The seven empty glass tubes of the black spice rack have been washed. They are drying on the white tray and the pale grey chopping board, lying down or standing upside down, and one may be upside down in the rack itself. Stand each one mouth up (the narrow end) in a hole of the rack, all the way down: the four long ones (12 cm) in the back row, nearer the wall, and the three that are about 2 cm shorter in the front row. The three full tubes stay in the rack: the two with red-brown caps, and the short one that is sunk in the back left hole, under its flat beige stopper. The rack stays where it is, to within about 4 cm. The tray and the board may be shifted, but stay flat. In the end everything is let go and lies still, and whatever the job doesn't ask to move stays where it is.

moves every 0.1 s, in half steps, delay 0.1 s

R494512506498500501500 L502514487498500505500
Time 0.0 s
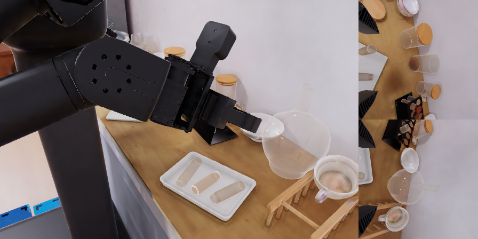C532 R532579377558555560571501430094e416544318 L446585523576561523527502404095e340543451

R485524510496500505500 L507528476498500508500
R475540518491500512500e520478462 L511536465495502516500e484488547
R471548522484500517500e541482450 L509540461492502523500e488498570
R462554527477498524500 L511542458491506530500
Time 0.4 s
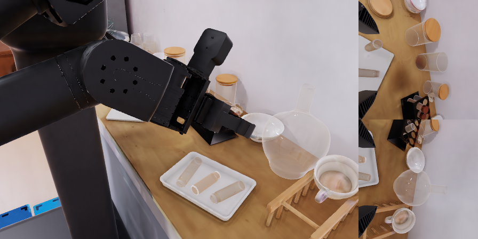C532 R528587379555564554570501429094e421545316 L447593517568571520527502404095e341545458

R462554532473498526500 L516542457490504533500
R470546537475496525500 L522532461491504530500
R472544537475498525500 L524530464492504527500
R477544537477498521500 L527526470494504519500e547514622
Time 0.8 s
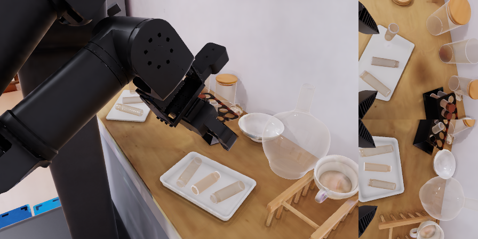C532 R521598384541581541570501428094e436554314 L448602509552585514525500403095e349555473

R472560524473500526500e657506475 L509536475495502525500e536492626
R470556516476500522500e631492473 L506536474494500523500e529484605
R470550512479500520500e604484474 L505534475494500519500e520480584
R480536501484500513500e566486483 L499524485497500511500e509486547
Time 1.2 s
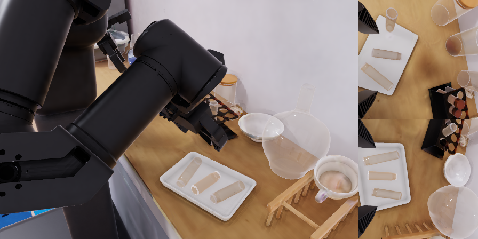C532 R517605389533588533570501429094e454558313 L452607504543590511524500403095e355556488

R492518498492500506500 L497510495
R496504502
hold
hold
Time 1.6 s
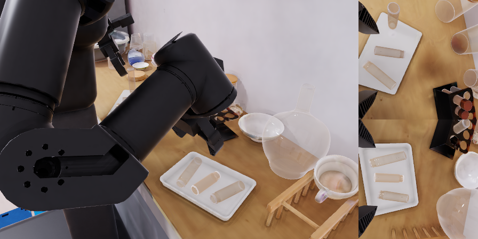C532 R515609389529591528570500428094e461556311 L451609503540591510524500403095e355555493

hold
hold
R493512504500502500460 L495496498498500501460
R486526508500506500460 L488492499500500500460
R466546516504508500460e457490491 L471474497504514507460e477442551
